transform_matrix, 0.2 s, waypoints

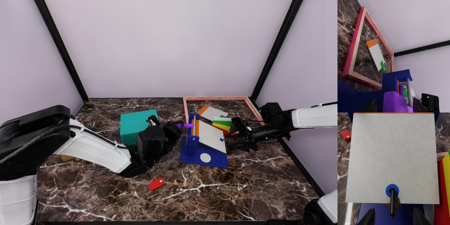R 296 -247 97, 13 84 -52, 99 -15 0, 45. L 322 -37 156, 83 -54 -12, -5 -28 96, 42. Camera -89 1 581, 76 1 -65, 0 -100 -1
right matrix: 0.081 0.988 0.130 0.296 0.518 -0.153 0.841 -0.247 0.851 -0.001 -0.524 0.097; gripper: 0.045
left matrix: 0.553 -0.049 0.832 0.322 0.791 -0.282 -0.543 -0.037 0.261 0.958 -0.118 0.156; gripper: 0.042

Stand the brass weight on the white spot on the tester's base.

right matrix: 0.080 0.988 0.129 0.295 0.531 -0.151 0.834 -0.247 0.844 0.002 -0.537 0.094
left matrix: 0.558 -0.049 0.828 0.322 0.788 -0.281 -0.548 -0.037 0.260 0.958 -0.118 0.157
